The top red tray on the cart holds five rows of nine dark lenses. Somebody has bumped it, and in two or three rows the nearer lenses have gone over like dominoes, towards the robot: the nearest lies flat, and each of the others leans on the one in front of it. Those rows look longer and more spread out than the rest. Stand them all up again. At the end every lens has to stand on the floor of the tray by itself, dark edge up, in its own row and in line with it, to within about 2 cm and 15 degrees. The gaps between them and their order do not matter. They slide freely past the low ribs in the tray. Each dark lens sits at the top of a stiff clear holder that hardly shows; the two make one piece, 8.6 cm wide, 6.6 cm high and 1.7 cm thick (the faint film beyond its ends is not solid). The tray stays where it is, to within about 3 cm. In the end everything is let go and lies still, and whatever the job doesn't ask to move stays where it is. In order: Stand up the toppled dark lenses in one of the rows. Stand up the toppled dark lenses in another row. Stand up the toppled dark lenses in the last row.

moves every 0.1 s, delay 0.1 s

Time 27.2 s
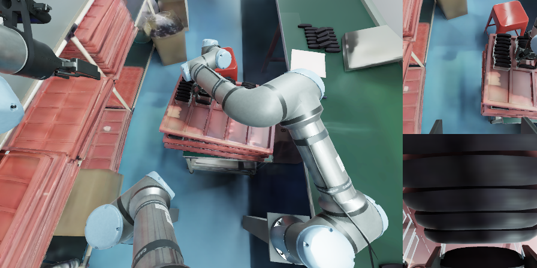C566 R492709389486585449596499472087 L416588334504588548600501491087

R499465497513500496500
R497454492521500494500
R500448480527500492500
R504444469531500491500
R509447463532500491500
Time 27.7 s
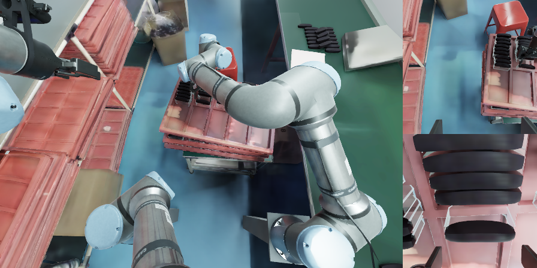C566 R492698387491593465596499472087 L416588334504588548600501491087

R513451462533500491500
R514459466534500491500
R513465470534500491500
R510472478529500492500
R508478484524500494500
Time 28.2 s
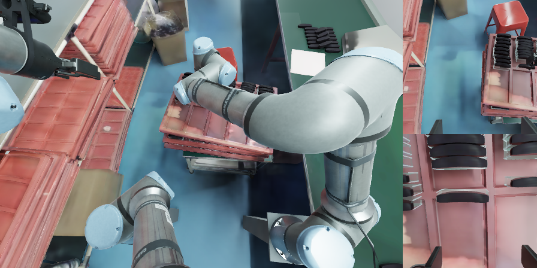C566 R495686377500600496596499472087 L416588334504588548600501491087

R505485490516500496500
R503490495510500498500
R501494497505500499500
R500496499
R500497500
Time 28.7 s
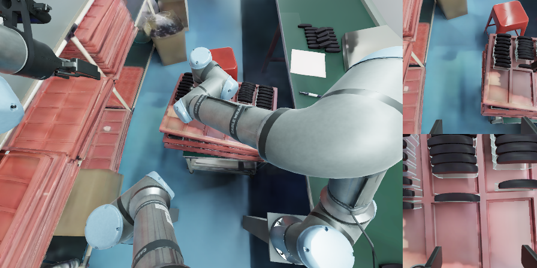C566 R497682374504599512596499472087 L416588334504588548600501491087

R499498500
R499498500
hold
hold
hold
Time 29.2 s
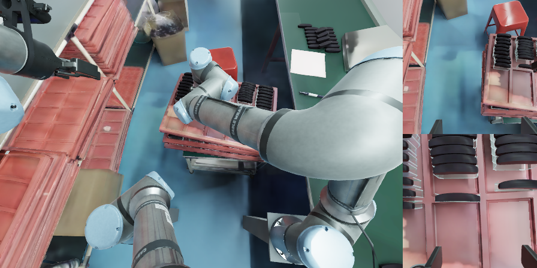C566 R497682374504599513596500472087 L416588334504588548600501491087

hold
hold
hold
hold
hold
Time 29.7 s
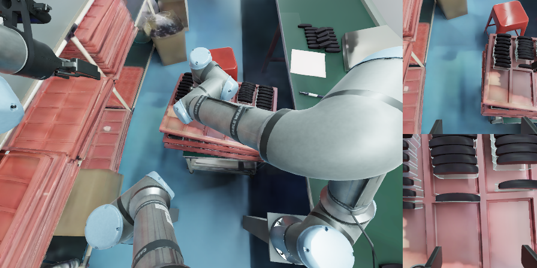C566 R497682374504599513596500472087 L416588334504588548600501491087

hold
hold
hold
hold
hold
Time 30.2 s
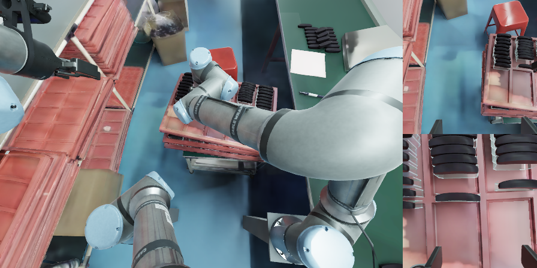C566 R497682374504599513596500472087 L416588334504588548600501491087

hold
hold
hold
hold
hold
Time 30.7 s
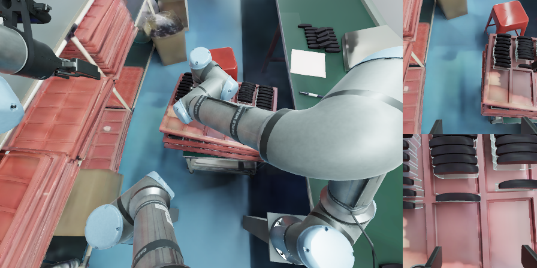C566 R497681374504599513596500472087 L416588334504588548600501491087

done
